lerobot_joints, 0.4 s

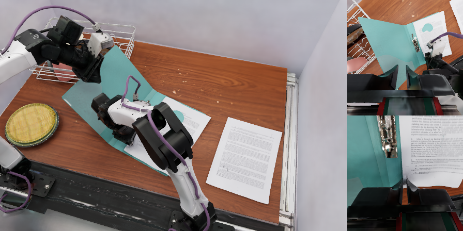R joints 59 115 82 -50 23 72, 233 7 29, 39 -11 -91, -26 -97 1, 8. L joints -25 86 86 -52 7 9, 332 136 230, 51 -36 -78, -59 -81 0, 22. Camera -241 -282 945, 56 15 -82, 26 -97 0
{"right_j1.pos": 58.6, "right_j2.pos": 115.4, "right_j3.pos": 82.2, "right_j4.pos": -49.8, "right_j5.pos": 23.3, "right_j6.pos": 71.7, "right_grip.pos": 10, "left_j1.pos": -24.8, "left_j2.pos": 85.7, "left_j3.pos": 86.2, "left_j4.pos": -51.6, "left_j5.pos": 6.6, "left_j6.pos": 8.9, "left_grip.pos": 26}

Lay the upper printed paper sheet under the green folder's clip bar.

{"right_j1.pos": 59.3, "right_j2.pos": 118.7, "right_j3.pos": 87.3, "right_j4.pos": -51.9, "right_j5.pos": 23.3, "right_j6.pos": 72.2, "right_grip.pos": 0, "left_j1.pos": -24.8, "left_j2.pos": 85.7, "left_j3.pos": 86.2, "left_j4.pos": -51.6, "left_j5.pos": 6.6, "left_j6.pos": 8.9, "left_grip.pos": 26}
